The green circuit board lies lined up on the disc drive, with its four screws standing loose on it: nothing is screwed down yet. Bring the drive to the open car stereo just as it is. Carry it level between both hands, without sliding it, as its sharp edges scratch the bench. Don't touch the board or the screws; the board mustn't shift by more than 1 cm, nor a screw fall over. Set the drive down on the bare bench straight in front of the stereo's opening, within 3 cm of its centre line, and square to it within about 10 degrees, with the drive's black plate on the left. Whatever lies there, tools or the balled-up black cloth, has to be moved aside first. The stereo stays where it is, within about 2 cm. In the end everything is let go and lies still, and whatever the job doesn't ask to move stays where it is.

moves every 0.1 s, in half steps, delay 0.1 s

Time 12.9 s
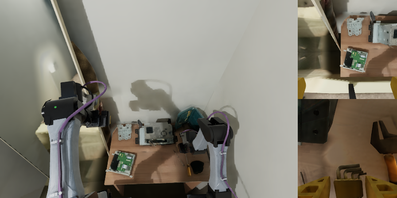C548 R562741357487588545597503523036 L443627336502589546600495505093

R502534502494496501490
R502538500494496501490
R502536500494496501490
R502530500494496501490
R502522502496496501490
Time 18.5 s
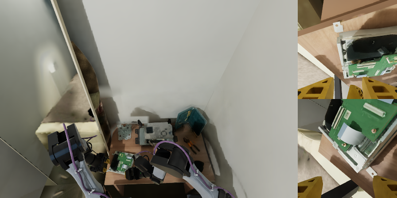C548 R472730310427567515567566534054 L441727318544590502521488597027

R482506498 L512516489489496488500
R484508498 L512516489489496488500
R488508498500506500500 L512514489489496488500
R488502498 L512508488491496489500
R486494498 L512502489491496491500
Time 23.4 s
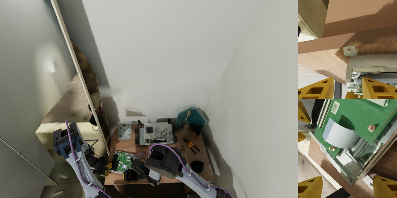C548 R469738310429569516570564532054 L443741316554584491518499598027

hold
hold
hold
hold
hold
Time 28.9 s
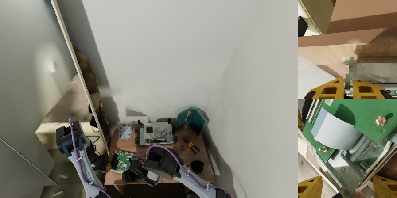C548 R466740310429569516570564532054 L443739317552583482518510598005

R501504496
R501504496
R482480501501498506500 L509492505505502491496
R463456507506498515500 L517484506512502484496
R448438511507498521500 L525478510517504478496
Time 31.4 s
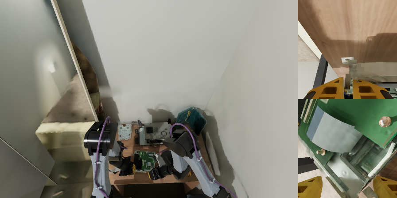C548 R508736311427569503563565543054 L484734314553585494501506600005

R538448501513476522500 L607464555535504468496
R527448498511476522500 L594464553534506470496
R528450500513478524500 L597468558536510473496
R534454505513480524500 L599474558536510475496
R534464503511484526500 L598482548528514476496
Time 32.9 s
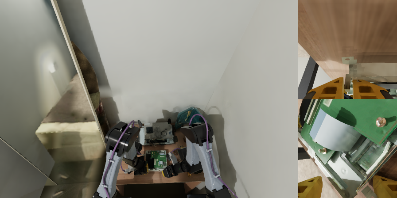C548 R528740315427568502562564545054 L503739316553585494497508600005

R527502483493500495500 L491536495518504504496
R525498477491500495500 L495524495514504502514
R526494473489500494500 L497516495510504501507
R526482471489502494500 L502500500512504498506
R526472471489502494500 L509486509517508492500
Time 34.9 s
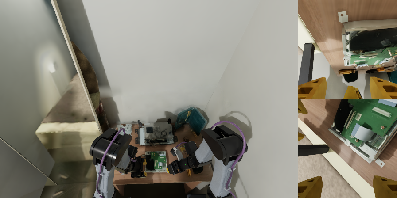C548 R533720314429570502564564544054 L501725315558581513494488599045

R496496501 L503498508
R498498502
hold
hold
hold
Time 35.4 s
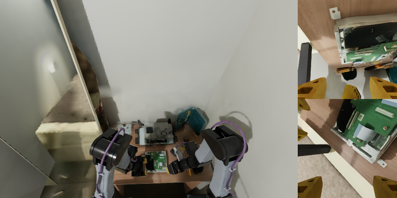C548 R532719314428569501563565544054 L501724316559580515495485599045

hold
hold
hold
hold
hold
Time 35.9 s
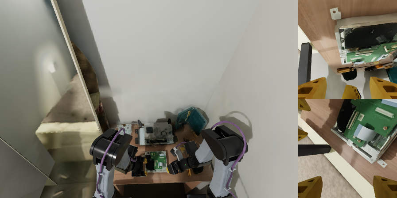C548 R532719314428569501563565544054 L501724316559580515495485599045

hold
hold
hold
hold
hold
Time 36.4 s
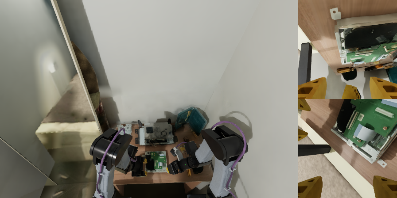C548 R532719314428569501563565544054 L501724316559580515495485599045

hold
hold
hold
hold
hold
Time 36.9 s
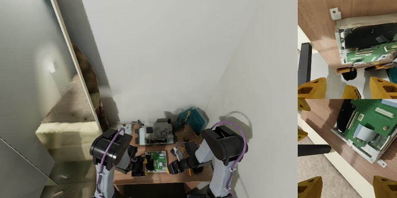C548 R532719314428569501563565544054 L501724316559580515495485599045

done
